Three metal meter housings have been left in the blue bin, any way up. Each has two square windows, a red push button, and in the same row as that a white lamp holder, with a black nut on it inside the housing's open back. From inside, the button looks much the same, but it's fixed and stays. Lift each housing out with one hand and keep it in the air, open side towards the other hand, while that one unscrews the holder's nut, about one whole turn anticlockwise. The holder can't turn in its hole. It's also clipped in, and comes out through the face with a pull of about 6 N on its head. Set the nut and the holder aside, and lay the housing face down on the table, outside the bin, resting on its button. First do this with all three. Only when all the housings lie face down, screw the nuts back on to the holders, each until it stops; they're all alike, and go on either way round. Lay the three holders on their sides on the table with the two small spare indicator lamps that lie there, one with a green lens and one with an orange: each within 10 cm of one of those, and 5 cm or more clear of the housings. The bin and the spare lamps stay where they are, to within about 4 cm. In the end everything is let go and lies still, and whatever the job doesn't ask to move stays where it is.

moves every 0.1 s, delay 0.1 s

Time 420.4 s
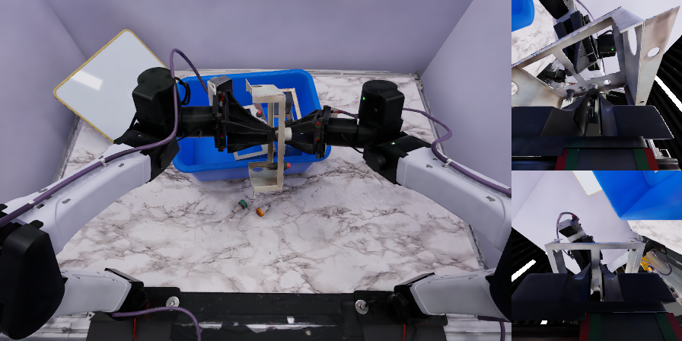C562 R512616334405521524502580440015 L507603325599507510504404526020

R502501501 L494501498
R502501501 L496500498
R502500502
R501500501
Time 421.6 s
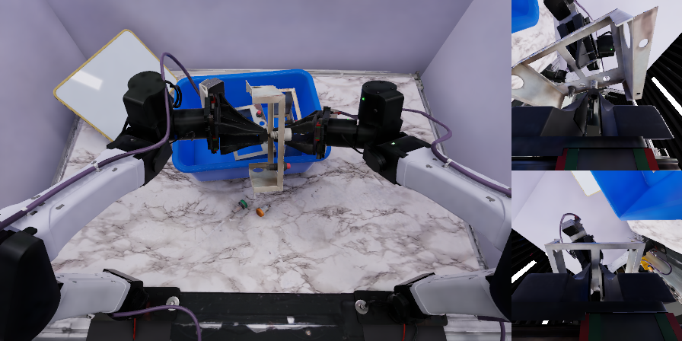C562 R512616334405522524503579439015 L501603325599506514502404527020

L451536474497492515490
L460555466483487520490
L471569462473485525490
L473575464469483528490
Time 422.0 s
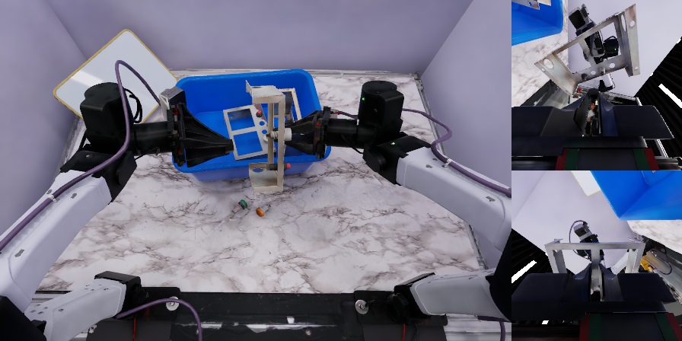C562 R512616334405522524503579439015 L486611318594520527512405529020

R498488499512502499490 L472573470470483532490
R495477498522504498490 L470574471472484534490
R491469497539508497490 L470571470473488536490
R487463495551511497490 L469568469475490538490
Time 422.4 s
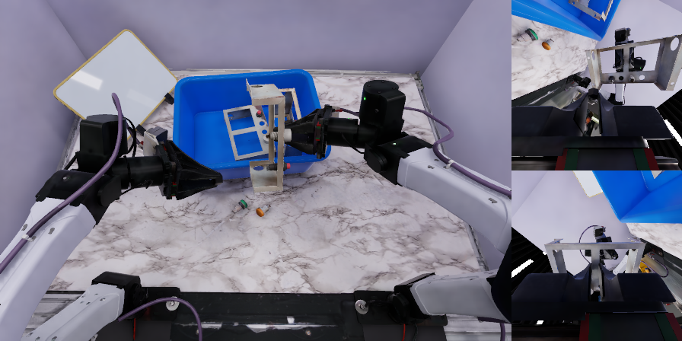C562 R512614334407521529503586449015 L478628311579551534530419551020

R484471493559513499490 L470564468477494539490
R485481495561516501490 L470558468479497539490
R486494498556519502490 L471552468481500539490
R487496500552520503490 L470549469482502539490
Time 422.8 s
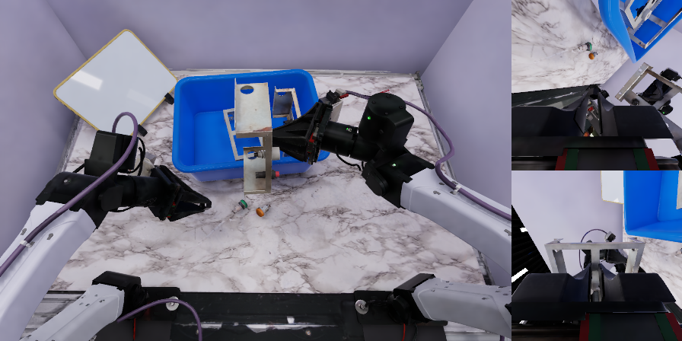C562 R507612328409507542506600497015 L470645304553580527551444566020

R488487500546519504490 L470547470482504540490
R490478501541518506490 L470545470482506539490
R493474505534517507490 L472544470482507538490
R496477507527515507490 L473543470482507536490
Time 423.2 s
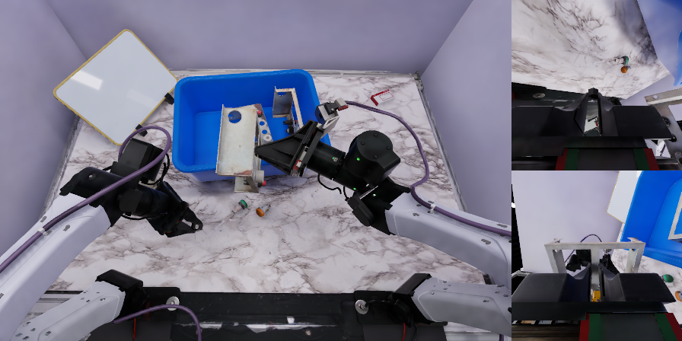C562 R503612325414491550508595532015 L464658296524596513570474567020

R499481509519512506490 L477542475485504529490
R501484509512510505490 L479542480488502522490
R501485507508507505490 L482536486492499515490
R500488505505505504490 L489529492495499509490
